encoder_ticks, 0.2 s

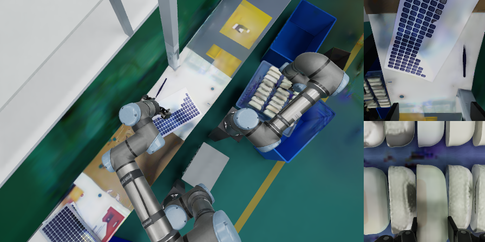R joints -188 -160 -89 -21 89 257, -224 -913 -331, 0 1 -100, 7 -100 -1, 39. L joints -109 -86 -105 -71 66 249, 378 -85 284, -1 -42 -91, 100 -1 -1, 88. Camera 159 39 1256, 9 -12 -99, -80 -60 0
-92,226,1030,1814,3066,4974,39,806,1074,850,1241,2801,4882,88

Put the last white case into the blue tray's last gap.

-91,199,1046,1825,3066,4975,0,806,1074,850,1241,2801,4882,88
